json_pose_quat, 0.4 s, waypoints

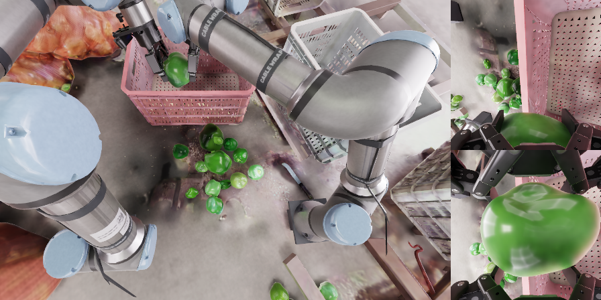R 549 49 344, -34 14 -93, 93 -8 -35, 87. L 552 138 342, -38 -28 -88, 92 -6 -38, 88. Camera 70 4 905, 31 -8 -95, -8 -99 6
{"right": {"position": [0.549, 0.049, 0.344], "rotation": [0.166, -0.732, -0.656, 0.080], "gripper": 0.087}, "left": {"position": [0.552, 0.138, 0.342], "rotation": [0.036, -0.689, -0.684, 0.238], "gripper": 0.088}}

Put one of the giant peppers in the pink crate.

{"right": {"position": [0.597, 0.061, 0.203], "rotation": [0.151, -0.720, -0.672, 0.080]}, "left": {"position": [0.598, 0.143, 0.199], "rotation": [0.011, -0.681, -0.692, 0.242]}}
